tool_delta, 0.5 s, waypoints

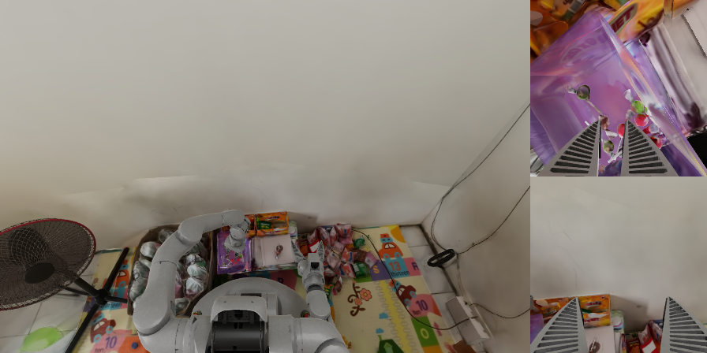R 182 1102 534, 1 36 93, 100 -1 -1, 119. L -182 1397 620, -21 98 5, 89 21 -41, 33. Camera 1653, 0 77 64, 100 0 0

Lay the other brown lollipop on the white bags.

L490478530494500483501
